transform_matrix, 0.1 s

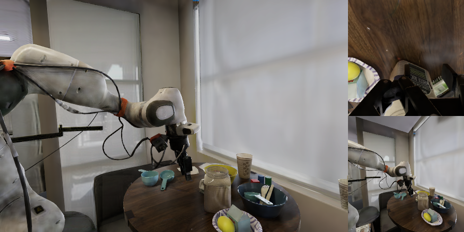R 497 9 141, 18 -3 -98, 20 98 1, 50. Camera 167 -556 418, 45 89 -6, 89 -45 -3
matrix: -0.963 0.202 0.179 0.497 0.201 0.979 -0.026 0.009 -0.180 0.011 -0.984 0.141; gripper: 0.050

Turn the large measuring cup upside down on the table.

matrix: -0.915 0.376 0.145 0.481 0.367 0.926 -0.084 0.049 -0.166 -0.023 -0.986 0.139
